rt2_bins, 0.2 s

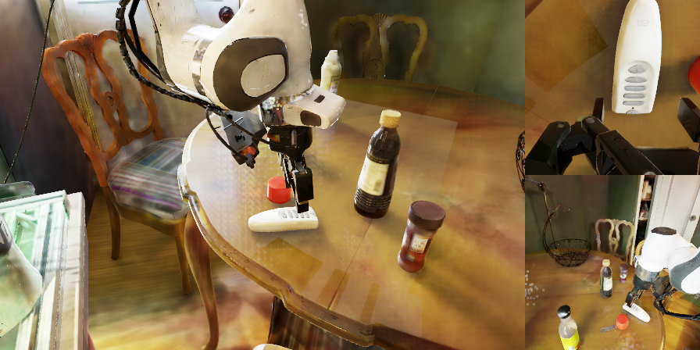R 482 48 65, 15 -2 -99, 18 98 1, 72. Camera 224 -419 456, 32 78 -55, 93 -37 1

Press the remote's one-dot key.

0 128 128 128 128 129 128 47
